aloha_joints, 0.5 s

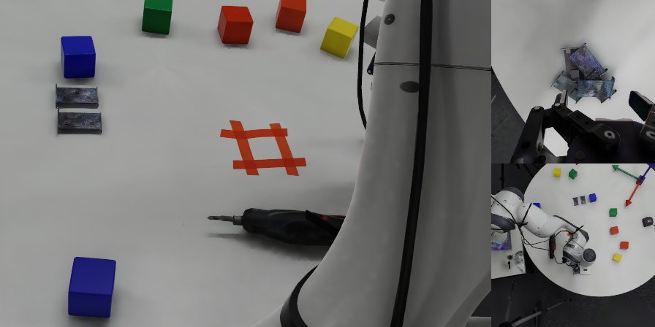R joints -5 39 -25 -101 14 132 18, 565 -312 70, -10 -4 -99, 81 58 -10, 84. Camera -121 205 701, 65 -27 -71, -19 -96 20
[-0.095, 0.677, -0.432, -1.758, 0.251, 2.311, 0.315, 1.00]

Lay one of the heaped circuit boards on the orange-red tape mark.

[-0.100, 0.724, -0.426, -1.728, 0.266, 2.332, 0.330, 1.00]
